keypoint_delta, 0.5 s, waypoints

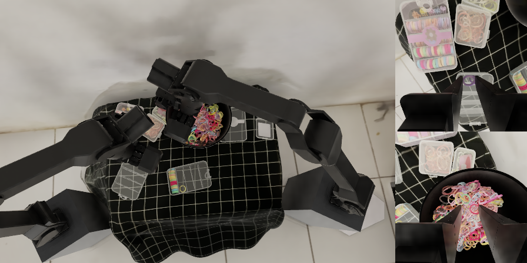R -31 754 261, -14 99 7, 40 0 92, 25. L -179 769 159, 6 99 15, 92 0 -39, 16. Camera 829, 0 96 27, 100 0 0

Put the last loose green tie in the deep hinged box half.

R492504500503500502498500494 L494506495485500505514500493
